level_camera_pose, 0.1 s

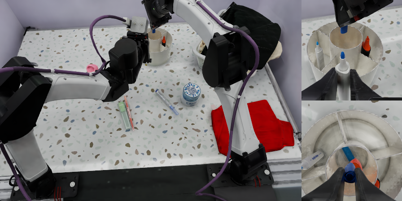R 5 554 685, -30 73 61, 89 -1 46, 12. L -25 518 554, 24 3 97, 97 -5 -24, 11. Camera 718, -1 85 52, 100 1 0
R501638421470573561589499546012 L494630388524503597597495476011

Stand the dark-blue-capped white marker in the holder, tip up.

R501635422468571563589500545000 L494629389524502597597495476000
